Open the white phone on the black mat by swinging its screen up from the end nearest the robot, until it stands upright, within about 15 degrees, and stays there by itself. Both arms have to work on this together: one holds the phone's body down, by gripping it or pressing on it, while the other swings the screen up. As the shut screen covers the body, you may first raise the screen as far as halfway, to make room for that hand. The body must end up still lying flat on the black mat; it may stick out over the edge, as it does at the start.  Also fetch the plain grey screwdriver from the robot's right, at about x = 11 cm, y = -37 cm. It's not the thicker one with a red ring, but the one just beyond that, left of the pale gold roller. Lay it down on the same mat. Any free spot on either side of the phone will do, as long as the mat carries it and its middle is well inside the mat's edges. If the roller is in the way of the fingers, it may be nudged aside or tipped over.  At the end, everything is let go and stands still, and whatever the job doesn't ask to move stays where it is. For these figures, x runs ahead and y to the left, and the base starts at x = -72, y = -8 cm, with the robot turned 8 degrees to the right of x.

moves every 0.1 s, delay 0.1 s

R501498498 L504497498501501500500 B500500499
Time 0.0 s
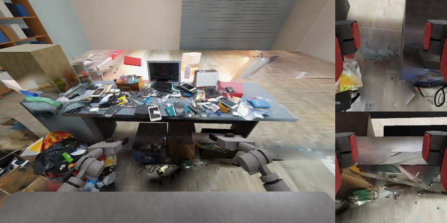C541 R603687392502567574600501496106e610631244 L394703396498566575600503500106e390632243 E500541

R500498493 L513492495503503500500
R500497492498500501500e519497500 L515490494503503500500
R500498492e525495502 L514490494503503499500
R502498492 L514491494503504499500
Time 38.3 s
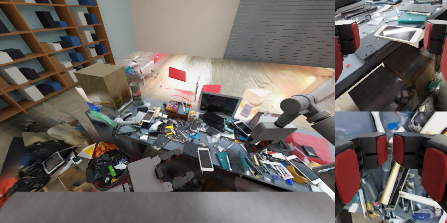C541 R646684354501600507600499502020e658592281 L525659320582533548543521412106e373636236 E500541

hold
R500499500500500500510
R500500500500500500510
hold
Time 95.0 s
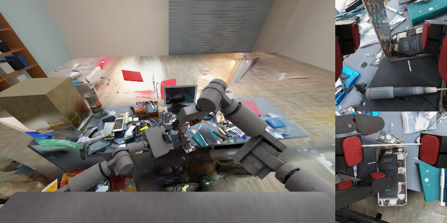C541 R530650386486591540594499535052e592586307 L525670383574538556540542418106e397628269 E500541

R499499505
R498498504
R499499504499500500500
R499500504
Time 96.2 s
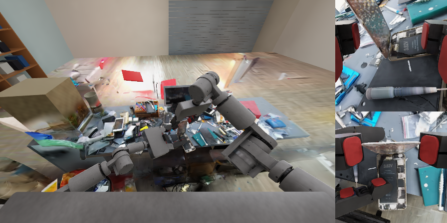C541 R528649391488592536594499535053e580581306 L525670383574538556540542418106e397628269 E500541

hold
hold
hold
hold
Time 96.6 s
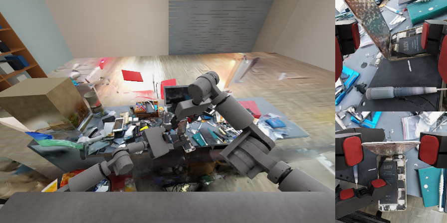C541 R528649392487592536594499535053e579582305 L525670383574538556540542418106e397628269 E500541

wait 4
R500499500500500500540
R500499499500500500540 L499502500
R501498499500500500540
R500498499500500500522
R500498499500500500514
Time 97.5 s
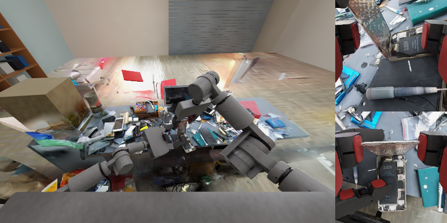C541 R528648392487592536594499535097e579582305 L525670383574538556540541418106e397628269 E500541

R500498499
R501493498 L499498499
R502489496 L499495499
R502487495 L496495498
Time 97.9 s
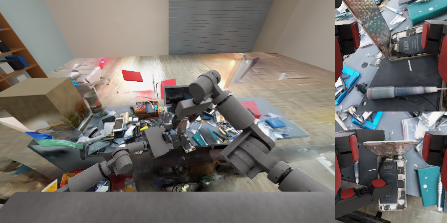C541 R528646391487592537594499535106e579582305 L525670383574539556540542418106e396627269 E500541

R502487494 L493494498
R501485494 L492493497
R501488495 L493496497
R502489496 L491496497
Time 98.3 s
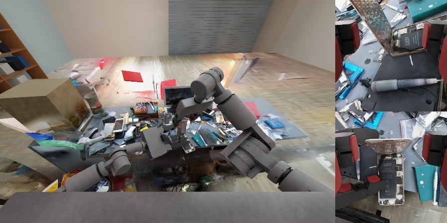C541 R529643389487592537593499535106e579582305 L522671382573540556539543418106e394628268 E500541

R502490496e500493500 L490496496e491494495
R501489496 L490495496
R501491496 L492496497
R501491497 L492497497
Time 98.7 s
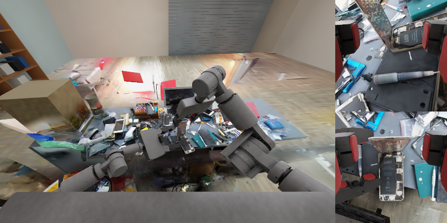C541 R526646386488592537594499534106e574587303 L515677379574540554537543417106e385633268 E500541

R501492497e500494500 L493497497e493494496
R501493497 L494496498
R501494498 L494498498
R501495498 L495498498
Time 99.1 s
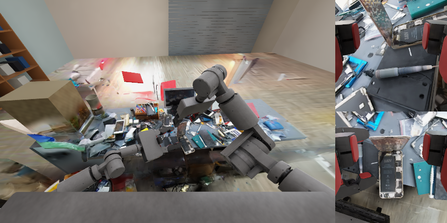C541 R526644388487592537594499535106e574585306 L512676380574540554538543418106e383631267 E500541

R500495498 L495498498
R500496498 L495499498
R501496498e501495500 L496499499
R501496498e500495500 L497498499
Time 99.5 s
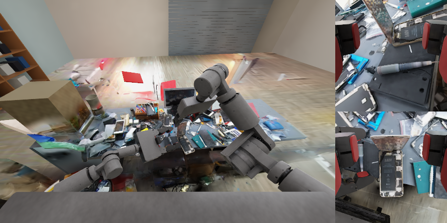C541 R526642387487592537594499535106e574585306 L510676379574540554538543418106e381631267 E500541

R500496499 L497497499
R500497499 L496498499
R501496498 L496498498
R501496498 L497498498
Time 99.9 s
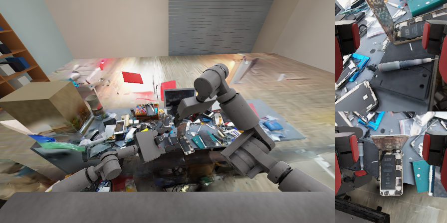C541 R528640387487592537594499535106e576583306 L510675379574540554537543418106e381629267 E500541

R500496498 L497499499
R500496499 L496498499
R500496499 L496498499
R501497499e501494500 L497498499e497494498
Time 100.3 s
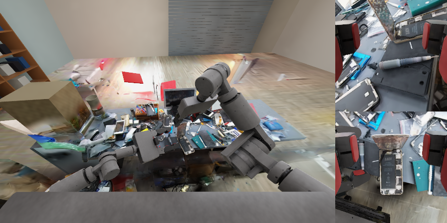C541 R528639386487592537594499534106e576583306 L508674378574540554537543418106e379629266 E500541

R500497499 L499497499
hold
hold
hold
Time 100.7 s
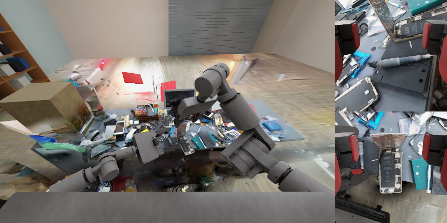C541 R529640386488592537594499534106e576583306 L507676378574540554537543418106e379629265 E500541

hold
hold
hold
hold
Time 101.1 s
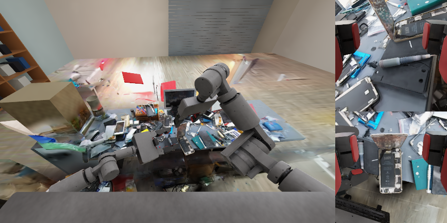C541 R529640386488592537594499534106e576583306 L507676378574540554538543418106e379629265 E500541

hold
hold
hold
hold
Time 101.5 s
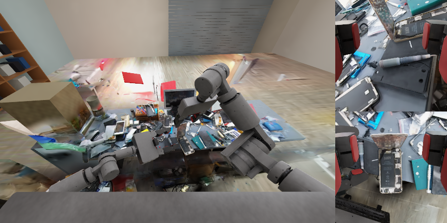C541 R529640386488592537594499534106e576583306 L507676378574540554538543418106e379629265 E500541

hold
hold
hold
hold
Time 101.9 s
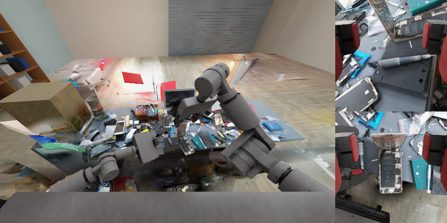C541 R529640386488592537594499534106e576583306 L507676378574540554538543418106e379629265 E500541

done
